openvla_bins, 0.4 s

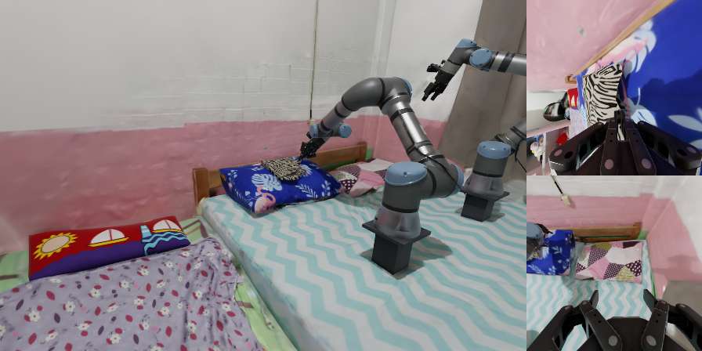R 928 -424 1509, -23 72 66, 86 -17 49, 87. L 223 -103 1606, -70 71 9, 64 57 51, 9. Camera 612, 0 -95 -31

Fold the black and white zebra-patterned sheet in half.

128 128 128 128 128 128 254 129 131 130 128 128 128 1
